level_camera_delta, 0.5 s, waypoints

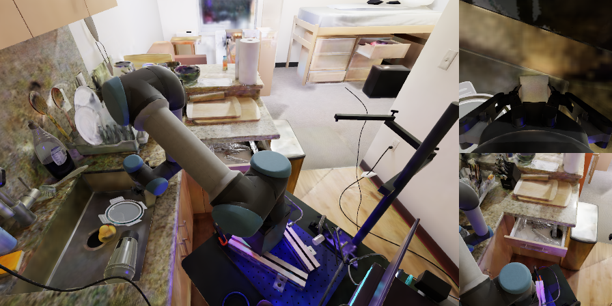R -410 856 710, -7 96 28, 92 -5 39, 55. Camera 882, 0 64 77, 100 0 0

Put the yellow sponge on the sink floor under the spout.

R484317483500500500460
